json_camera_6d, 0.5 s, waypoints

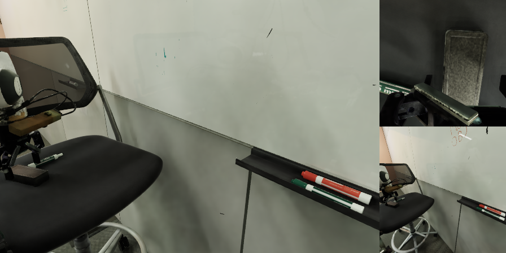R -503 134 714, 0 93 37, -25 36 -90, 84. Camera 305, 0 -93 -38
{"arm": {"position": [-0.503, 0.134, 0.714], "rotation": [0.969, 0.088, -0.229, -0.245, 0.355, -0.902], "gripper": 0.084}}

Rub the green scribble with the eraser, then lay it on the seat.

{"arm": {"position": [-0.503, 0.149, 0.722], "rotation": [0.960, 0.102, -0.259, -0.278, 0.360, -0.891], "gripper": 0.084}}
